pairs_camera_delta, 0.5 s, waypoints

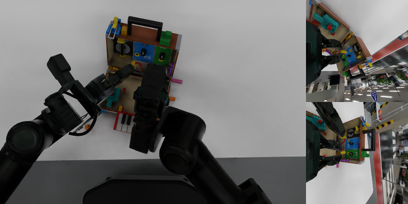R 13 -78 779, 13 -57 81, 98 20 -2, 16. L -66 -95 779, 55 -48 69, 58 -37 -72, 15. Camera 843, 2 -17 -98

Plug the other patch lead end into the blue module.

R: position x=+3 y=-10 z=+13 rotation rx=+0.0 ry=+0.4 rz=-0.2 grip=-16 | L: position x=+0 y=-10 z=+14 rotation rx=-0.1 ry=-0.1 rz=-0.1 grip=-15
